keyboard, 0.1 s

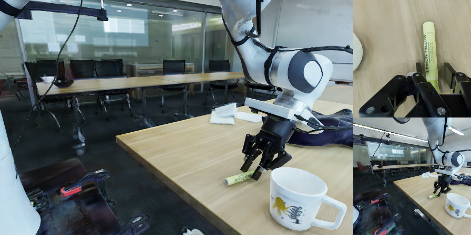R 202 304 493, -52 82 -24, -42 -1 91, 37. Camera 322, 0 29 96, 100 -1 0

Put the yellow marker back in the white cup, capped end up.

> x37
